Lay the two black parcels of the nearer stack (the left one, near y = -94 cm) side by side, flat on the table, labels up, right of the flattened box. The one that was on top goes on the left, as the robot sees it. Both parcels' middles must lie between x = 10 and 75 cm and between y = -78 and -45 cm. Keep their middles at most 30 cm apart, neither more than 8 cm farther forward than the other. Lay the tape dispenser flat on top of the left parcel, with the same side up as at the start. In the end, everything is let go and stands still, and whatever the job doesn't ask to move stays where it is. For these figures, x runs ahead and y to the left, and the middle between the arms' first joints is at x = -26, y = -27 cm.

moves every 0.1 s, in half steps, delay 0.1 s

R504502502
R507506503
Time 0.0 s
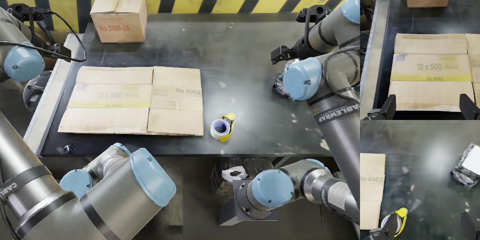C559 R587635382499588547600502499087 L390633386499587549600501501087

R521518512500494500500
R532528517498490499500
R555546529498484499500
R569556536498482499500
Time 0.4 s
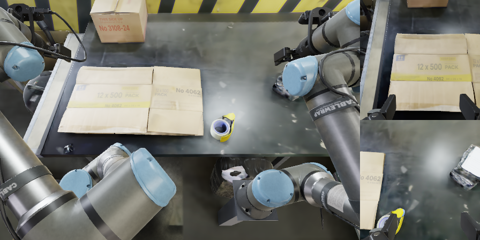C559 R591638384497589546600501504087 L390633386499587549600501501087

R589572545498478499500
R597578549498476499500
R604584552496474498500
R604584552498474499500
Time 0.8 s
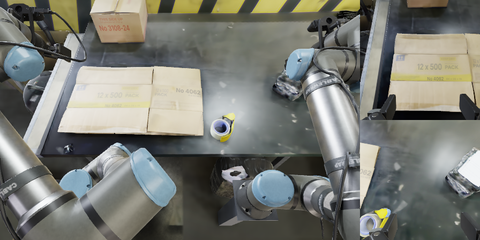C559 R607651392491589545598501517087 L390633386499587549600501501087

R603582554498474499500
R603582554499474497500
R603582554497474497500
R604582552498474499500
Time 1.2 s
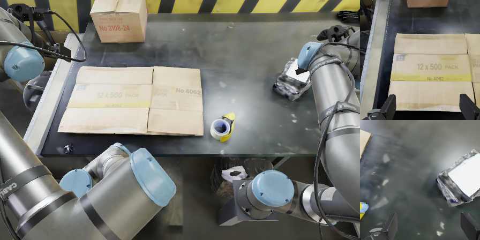C559 R626667402485590541594500534087 L390633386499587549600501501087

R606582553498474499500
R606582553498474499500
R603582554499474497500
R602582551498474499500
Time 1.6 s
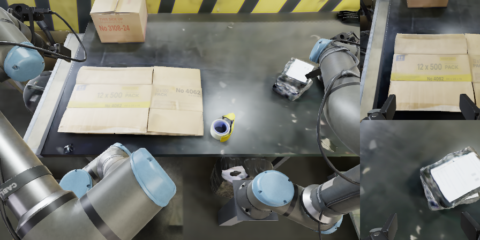C559 R646682411479591537587500549087 L390633386499587549600501501087

R593576547498476499500
R586570544498478499500
R566554534498482499500
R554544527498486499500
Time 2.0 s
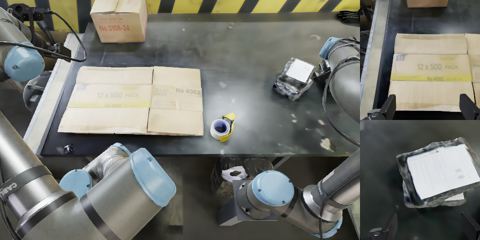C559 R662695420475591533579500561087 L390633386499587549600501501087

R531526514498492499500
R518516508
R505506502
R504502502
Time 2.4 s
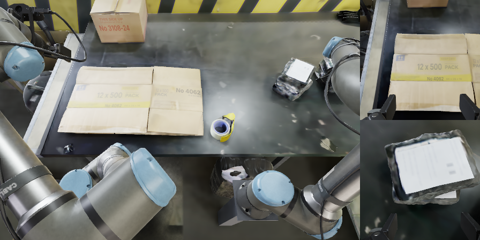C559 R668700422474592531576500565087 L390633386499587549600501501087

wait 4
R502504501
R502506501
R502506501
R500506500
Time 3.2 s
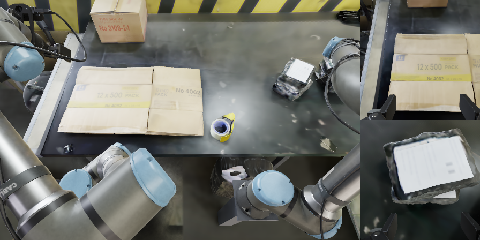C559 R668700422474592530576500565087 L390633386499587549600501501087

R500506500
R500508500
R500508500501500503500
R500506500
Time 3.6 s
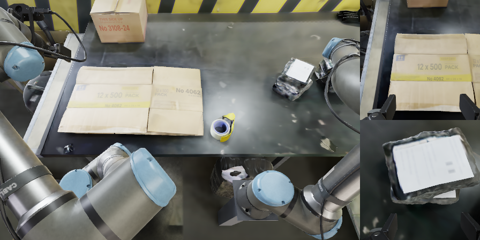C559 R668701423474591531576500565087 L390633386499587549600501501087

R500504500
R500504500
R500506500
R500506500
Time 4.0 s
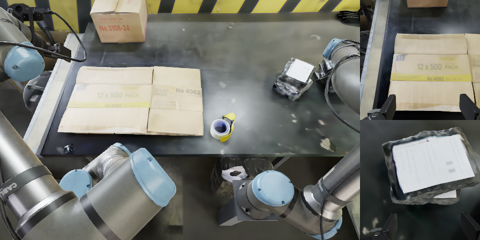C559 R669702423473591531576500565087 L390633386499587549600501501087

R500508500
R500508500
R500508500
R500504500
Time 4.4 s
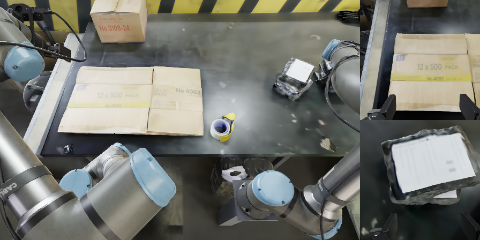C559 R669703423473591531576500565087 L390633386499587549600501501087

R500504500
R500506500
R500506500502500501500
R500506500
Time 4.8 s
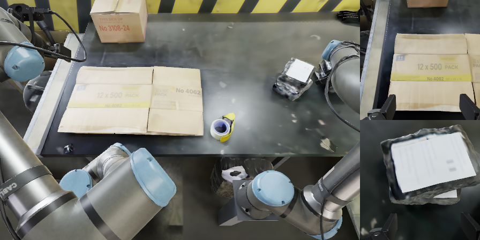C559 R669704423473591531576500565087 L390633386499587549600501501087

R500506500
R502506501
R500506500
R500504500
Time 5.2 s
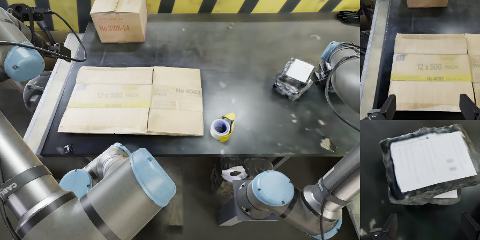C559 R669705423473591532576500565087 L390633386499587549600501501087

R500504500
R500506500
R500506500
R500506500
